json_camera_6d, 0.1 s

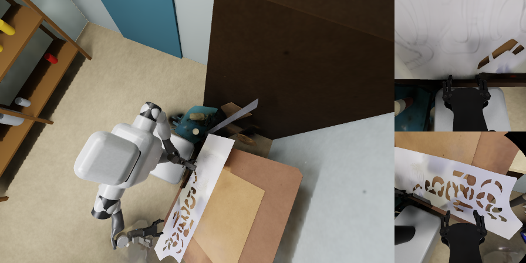R -249 678 1041, 80 10 59, -2 99 -15, 72. L -31 302 1298, 59 38 71, -42 90 -13, 71. Camera 1492, 0 -17 -99
{"right": {"position": [-0.249, 0.678, 1.041], "rotation": [0.596, -0.107, -0.796, -0.020, 0.989, -0.148], "gripper": 0.072}, "left": {"position": [-0.031, 0.302, 1.298], "rotation": [0.687, 0.222, -0.692, -0.419, 0.899, -0.128], "gripper": 0.071}}

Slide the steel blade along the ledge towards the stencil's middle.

{"right": {"position": [-0.249, 0.678, 1.041], "rotation": [0.596, -0.107, -0.796, -0.020, 0.989, -0.148], "gripper": 0.072}, "left": {"position": [-0.031, 0.305, 1.297], "rotation": [0.685, 0.221, -0.694, -0.420, 0.898, -0.128], "gripper": 0.072}}
